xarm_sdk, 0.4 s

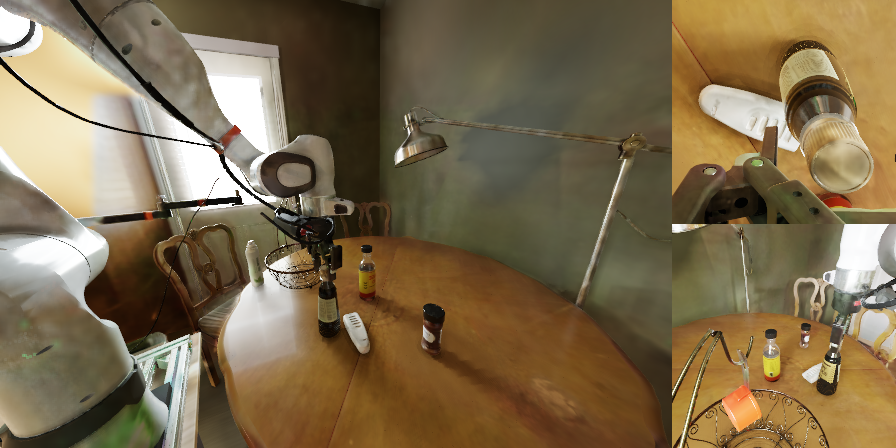R 437 17 196, 0 0 -100, -4 100 0, 70. Camera 221 -398 466, 52 81 -27, 83 -55 -6
arm.set_servo_cartesian([437.1, 17.5, 196.5, 179.9, -0.2, -177.4])
arm.set_gripper_position(673)

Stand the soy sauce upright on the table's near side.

arm.set_servo_cartesian([436.6, 17.5, 196.1, 179.9, -0.2, -177.4])
arm.set_gripper_position(157)
